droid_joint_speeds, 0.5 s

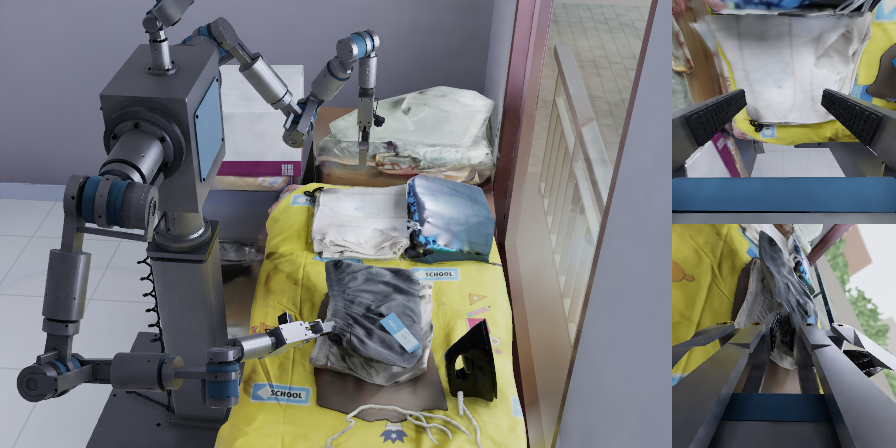R joints 84 -57 -80 -99 90 69 -118, 384 -233 125, 46 76 -46, 74 -5 67, 12. L joints -124 -80 109 -115 -32 142 -38, 410 403 186, -2 -1 -100, 2 -100 1, 93. Camera 548 -1557 1318, -9 82 -56, 99 11 0

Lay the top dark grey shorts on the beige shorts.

[-0.09, 0.02, 0.08, 0.18, 0.18, 0.03, -0.28, 1.00, 0.00, 0.00, 0.00, 0.00, 0.00, 0.00, 0.00, 0.01]
